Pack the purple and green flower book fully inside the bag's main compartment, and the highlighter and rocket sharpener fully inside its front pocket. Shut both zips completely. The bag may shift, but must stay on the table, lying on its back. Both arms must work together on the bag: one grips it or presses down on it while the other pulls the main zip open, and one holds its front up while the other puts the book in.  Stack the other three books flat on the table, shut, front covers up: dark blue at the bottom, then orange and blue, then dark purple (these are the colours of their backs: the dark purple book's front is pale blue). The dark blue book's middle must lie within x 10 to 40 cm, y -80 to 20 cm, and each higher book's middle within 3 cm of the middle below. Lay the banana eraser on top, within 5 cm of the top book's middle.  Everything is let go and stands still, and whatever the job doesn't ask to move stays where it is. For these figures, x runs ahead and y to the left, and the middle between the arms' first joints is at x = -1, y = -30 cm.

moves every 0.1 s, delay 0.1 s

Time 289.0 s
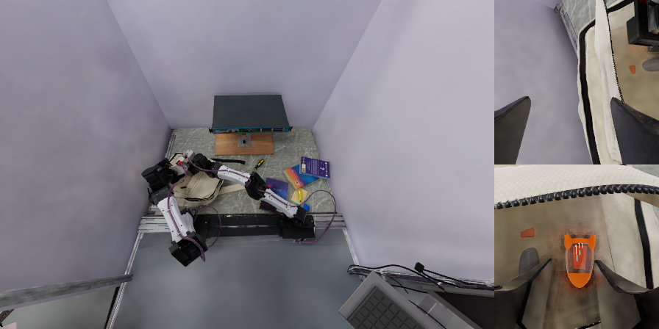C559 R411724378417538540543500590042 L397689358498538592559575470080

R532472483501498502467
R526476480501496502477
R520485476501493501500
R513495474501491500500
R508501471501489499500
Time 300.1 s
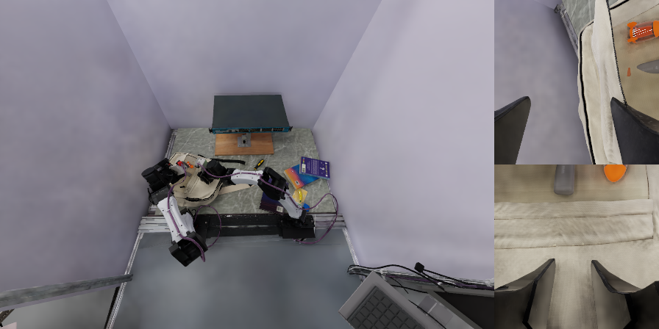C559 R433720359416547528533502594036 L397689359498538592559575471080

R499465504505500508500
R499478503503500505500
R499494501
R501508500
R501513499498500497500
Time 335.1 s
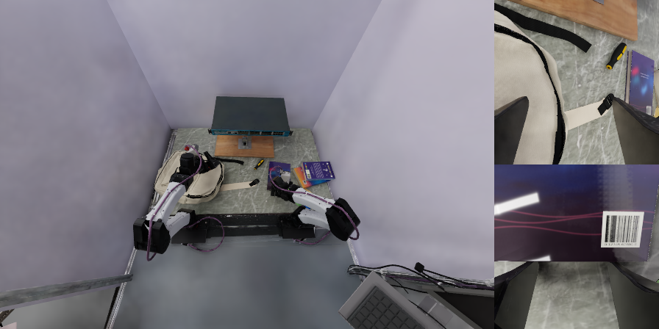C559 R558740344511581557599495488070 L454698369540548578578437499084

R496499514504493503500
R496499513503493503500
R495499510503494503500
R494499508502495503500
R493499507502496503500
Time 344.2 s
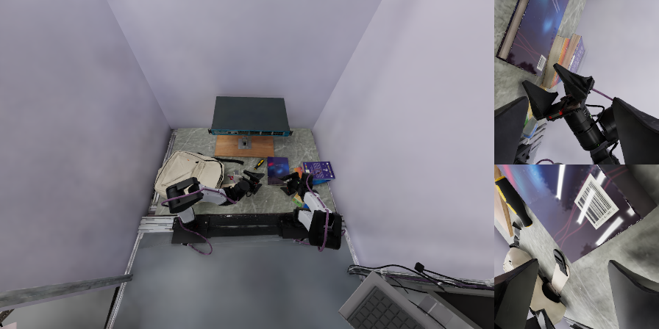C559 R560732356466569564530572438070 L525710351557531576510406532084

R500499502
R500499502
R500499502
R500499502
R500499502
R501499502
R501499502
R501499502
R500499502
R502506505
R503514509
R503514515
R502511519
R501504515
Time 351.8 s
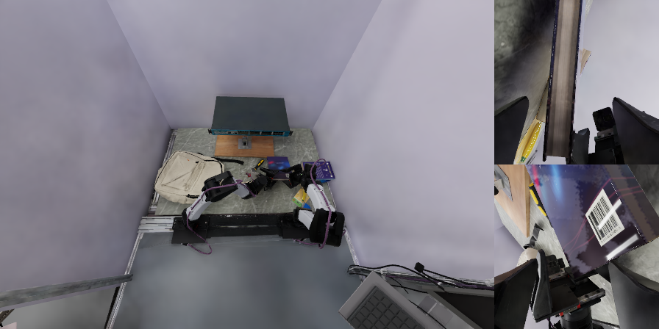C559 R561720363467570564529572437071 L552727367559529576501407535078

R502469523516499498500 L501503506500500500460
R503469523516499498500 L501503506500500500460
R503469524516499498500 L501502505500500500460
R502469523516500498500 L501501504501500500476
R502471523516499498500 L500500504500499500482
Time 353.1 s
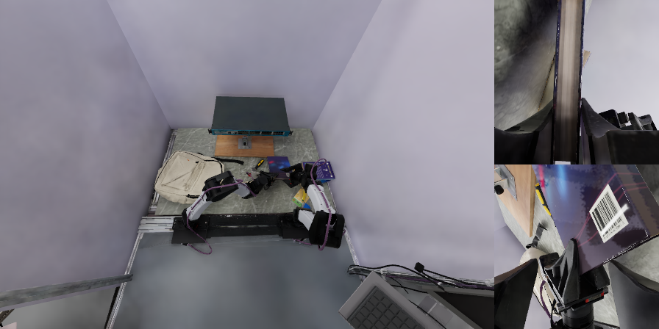C559 R561717364468567567530574440071 L553727368559529576501406535018

R503505485497500501500 L499503502
R505510480494500501500 L499503502
R507512478493499501500 L498503502
R504511477494497501500 L498503502
R501511478494496501500 L498503502
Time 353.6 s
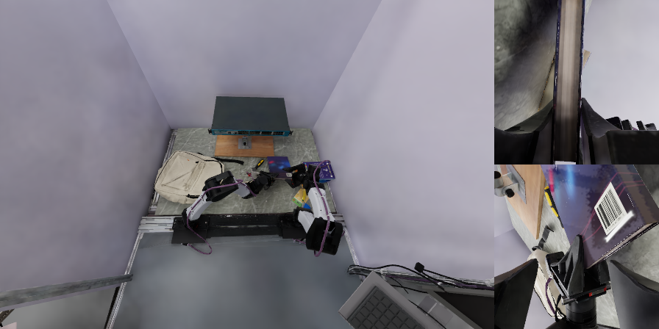C559 R564714362470566569528575440071 L553727368559529576501406535018

R499510480494496501500 L498503502
R499509481495495501500 L498503502
R499508481495496501500 L498503502
R499506484496496501500 L498503501
R497505486497496501500 L498503502
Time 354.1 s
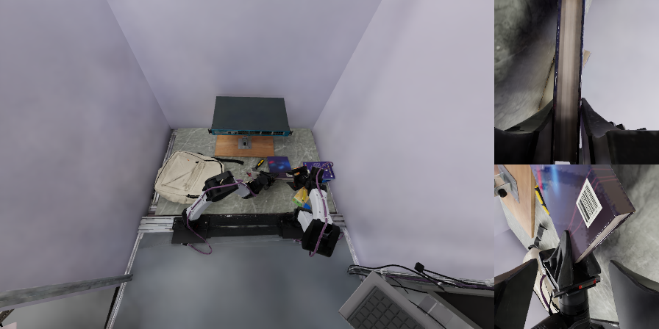C559 R567716358470568567527573438071 L553727368559529576501406534018

R495505489498495501500 L498503502
R495504491498496501500 L498503502
R495504492498496501500 L498503501
R495504493498497501500 L498503502
R496503494499497501500 L498503502
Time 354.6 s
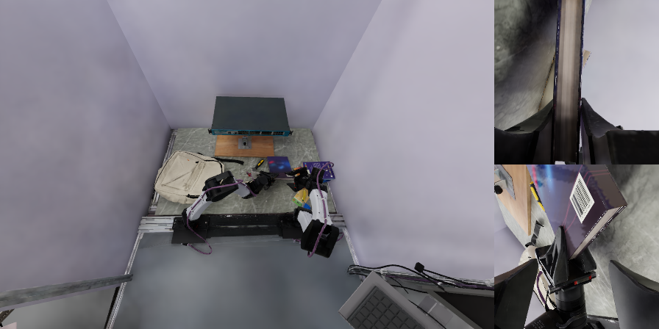C559 R567716357469569565528572437071 L553727368559528576501406534018

R497502496 L498503501
R498502497 L498503501
R499503498 L498503501
R500503499 L498503502
R500503499 L498503501
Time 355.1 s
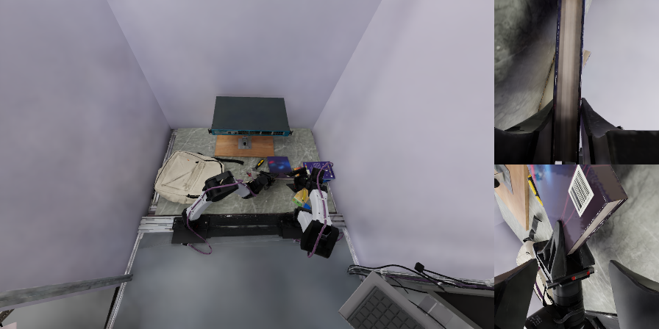C559 R566716356467569565529573438071 L553727368559528576501406534018

R500503499 L498503501
R500502499 L498503501
L498503501
L498503501
L498503501
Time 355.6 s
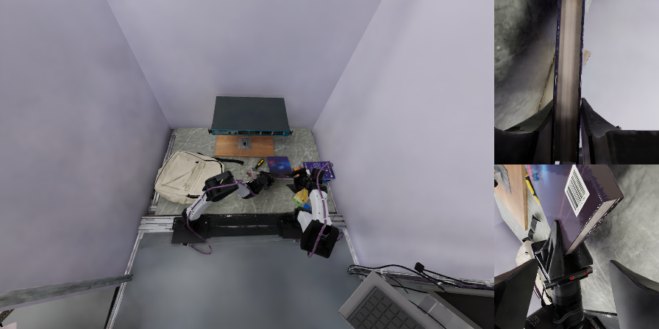C559 R566717355466569564529572437071 L553727368559528576501406534018

R515499497500498493509 L498503501
R530498492500495487509 L498503501
R530497492500494486507 L498503501
R533493494501489482500 L498502501
R534493494501484480500 L498503501
R539494497500481478500 L498503501
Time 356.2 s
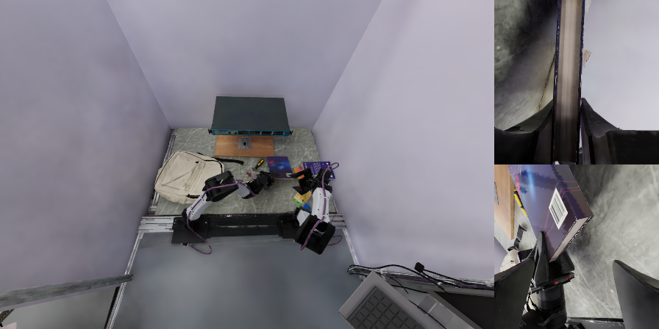C559 R576717353474574563540567437079 L553727368559528576501406534018

R541496500500479477500 L498503501
R536498503499476477500 L498488498
R535500504499476478500 L497473495
R527500503499482482500 L497472495
R530500504499482482500 L495464492504502506490
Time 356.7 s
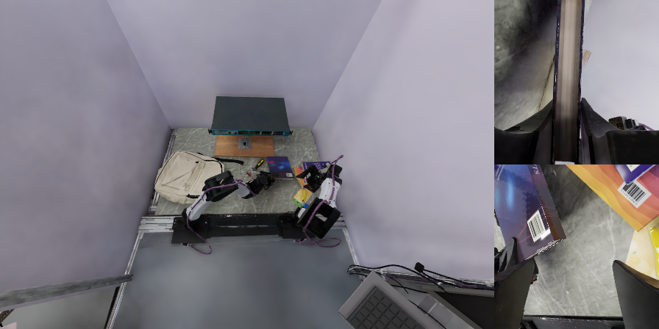C559 R589718354478579557566555449079 L553727368559529575502406535018

R532500505498481481500 L496457487509505510490
R539500508497480479500 L496454484514509514490
R542501509497479477500 L497452482518511516490
R541501507497478477500 L496451480520513515490
R542501507497478477500 L496449479522514514490
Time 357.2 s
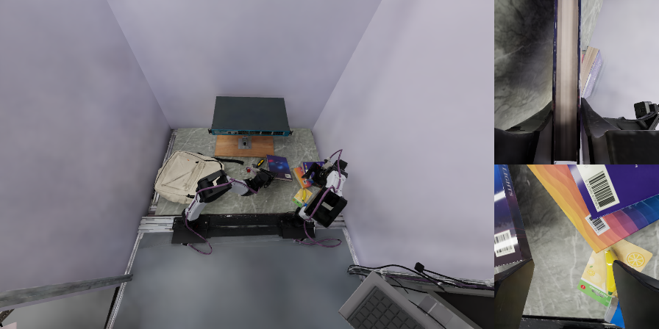C559 R600719356482584551585539465079 L550723366557536574523407528018

R543501507497478477500 L492447477523514513490
R543502507497478477500 L489445476523515513490
R543504508496478477500 L482445474524515512490
R544506509497478477500 L477444472524515511490
R538514508497482480500 L474443472525515510490
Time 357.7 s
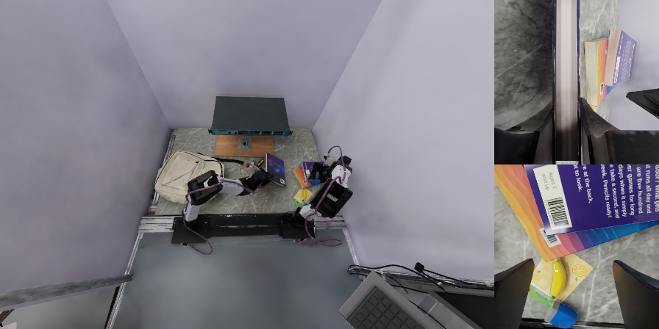C559 R612722358489589544598517489079 L542721361557542571553416507018

R532522508499487484500 L475442473526515509490
R523528507500492488500 L478441475526515507490
R515534505500495492500 L481441476527515506490
R510527502499498495500 L488443480527515506490
R509515504500499496500 L493445482527515506490
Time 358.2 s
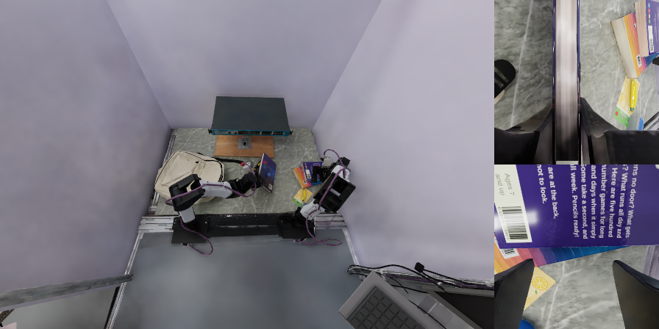C559 R619731359494591541600505503079 L527717354557545569574435482018

R508504517502499496500 L501448484527516506490
R505501527503499496500 L504452484526516506490
R502501535502499497500 L507454486526516506490
R501498543503499498500 L509454487526516506490
R502495550505500498500 L511452489527517506490
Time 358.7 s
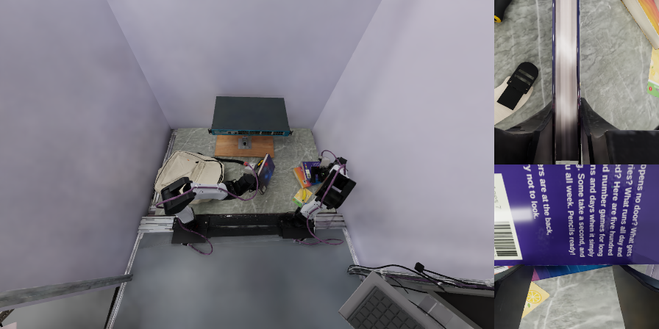C559 R620734363495591541600503505079 L522715350558547567581460457018

R501496552506499498500 L513450490527517505490
R500496554507500499500 L515448491527517505490
R499496554508499499500 L515449491527516505490
R498497553507500500500 L516449492527516506490
R497497552507500500500 L515450492527516506490
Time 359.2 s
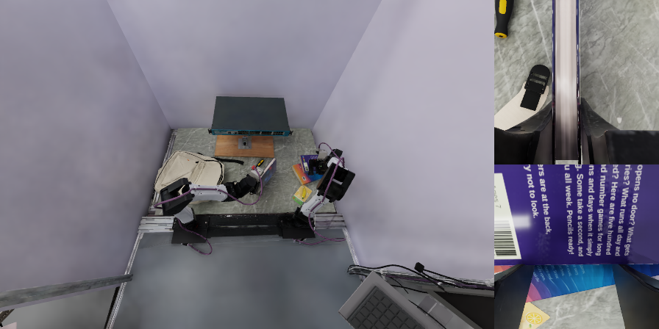C559 R619734377495590544600502508079 L522715347561548563576489436017

R496498552506500500500 L515449493527515507490
R496498551506499500500 L515448494527515506490
R495497549506499500500 L514449494527515505490
R495496547505499500500 L514448495528514504490
R496485526504500500500 L514448494527513502490
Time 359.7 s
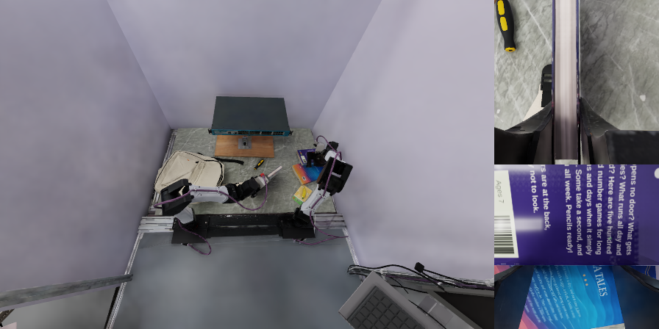C559 R619733392494588548599501511079 L521716344561552560559521422018

R498474505503501500500 L514448493527512500490
R499472493 L515447495524510496490
R500473494503502500500 L513449494525510496490
R500476498503501500500 L509452493526510496490
R500484500 L506455490528511498490
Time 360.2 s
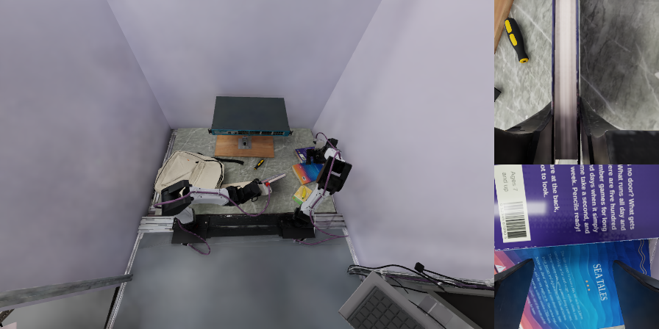C559 R617730395493587549599501512079 L521716342561553559538546419018

R499490500 L504458487529512498490
R499490502 L503457487529513497490
R500489503 L502460486529513498490
R500489503 L501461486529513498490
R501489504503501499500 L501463485529513498490
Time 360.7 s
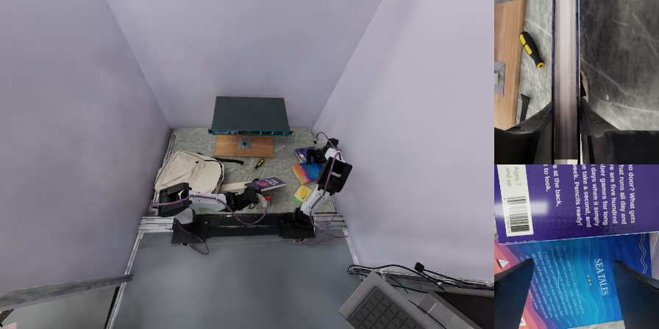C559 R617729394492587548599502512079 L517717337563550559512569429018

R501489505503501499500 L501465484528513499490
R502491505503501499500 L500466484528513499490
R501495504 L500467483527513500490
L498469483527513500490
L497471483526513501490
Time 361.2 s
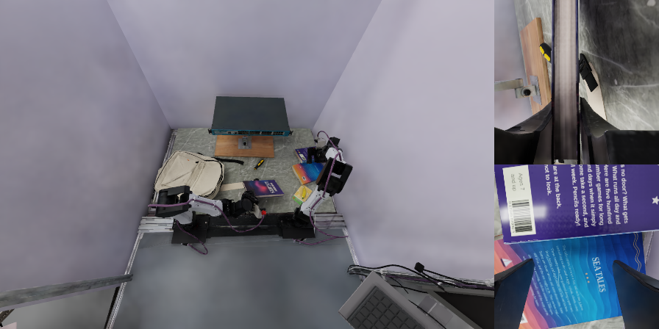C559 R617726394493586550599501511079 L514718333566545560487586450018

L497472482526513501490
L497473482524512501490
L497474483522511499490
L498475485519509498490
L500474488514507494490
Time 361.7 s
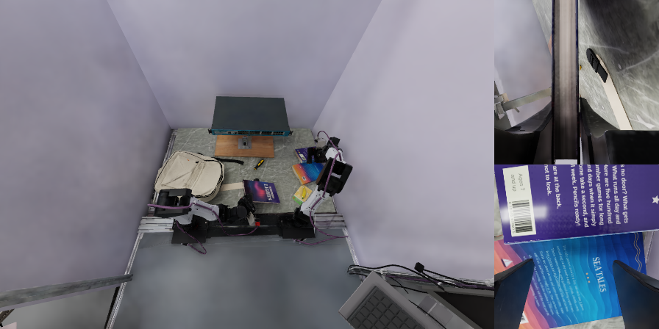C559 R617726394493586550599501511079 L511719328569541559466591476018

L501475489512506494490
L501476489511506494490
L500477487512506494490
L499478486513506495490
R500502499 L500478488510505493490
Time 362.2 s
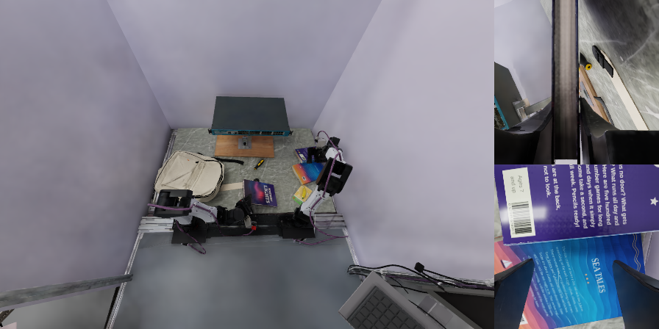C559 R617726395494586551599501511079 L510719326570540559457590491018

R500502499 L502477491507503491490
R500502499 L503477493504502490490
R499502499 L503477493503501489490
R499502499 L503477493502501488490
R500502499 L503477493502501488490
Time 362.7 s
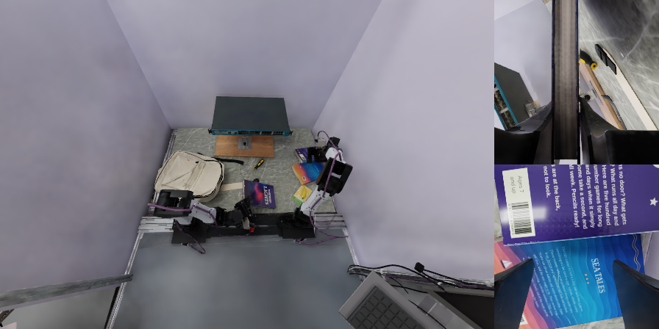C559 R618726395494586551599501511079 L509720325571539558453588498018

R500502499 L504477495501500488490
R500502499 L505477497501500488490
R499502499 L505477500500499488490
R499502499 L504480502500498489490
R500502499 L503485502500498491490
